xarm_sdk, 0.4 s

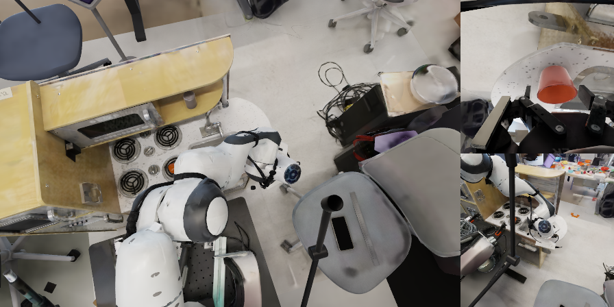R 528 -400 29, 49 11 -86, -22 98 0, 78. Camera 254 -196 1070, 28 -8 -96, -27 -96 0
arm.set_servo_cartesian([528.2, -399.9, 28.6, -179.8, 30.3, -167.2])
arm.set_gripper_position(760)

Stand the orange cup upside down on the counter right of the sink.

arm.set_servo_cartesian([525.8, -399.0, 26.5, -180.2, 45.7, -167.8])
arm.set_gripper_position(757)
